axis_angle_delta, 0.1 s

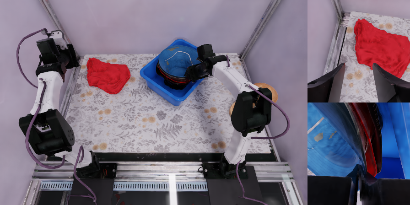R 454 -147 155, 48 18 -86, -81 -28 -51, 1. L 469 431 271, 88 15 -45, 17 -99 0, 50. Camera -123 12 859, 51 2 -86, 0 -100 -2

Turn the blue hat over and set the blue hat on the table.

right position: -0.5 -0.3 6.2; rotation: 0.36 -0.93 -0.04 11.1; gripper: 0.0
left rotation: -0.78 -0.36 0.51 0.1; gripper: 5.0
